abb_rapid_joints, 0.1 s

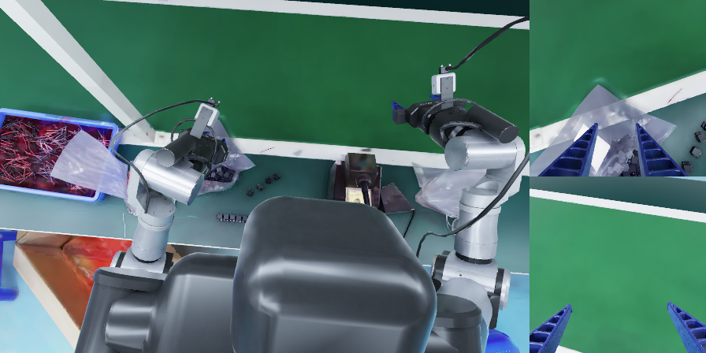R joints -24 -38 -11 -103 -45 68 -97, 541 -326 208, 78 20 -59, 26 -97 2, 103. L joints -13 17 -2 -138 17 97 88, 405 186 174, 66 -15 -74, -31 -95 -8, 43. Camera 81 28 972, 27 2 -96, 9 -100 0
T_ROB_R: MoveAbsJ [-23.7,-38.4,-10.6,-103.3,-45.0,68.5,-97.2], vmax, fine, tool0;
T_ROB_R: g_MoveTo 103.4;
T_ROB_L: MoveAbsJ [-12.7,17.4,-2.4,-137.6,16.6,96.7,88.5], vmax, fine, tool0;
T_ROB_L: g_MoveTo 43.1;

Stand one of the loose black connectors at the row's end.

T_ROB_L: MoveAbsJ [-20.8,18.5,-10.4,-133.7,18.7,108.2,89.0], vmax, fine, tool0;
T_ROB_L: g_MoveTo 25.6;
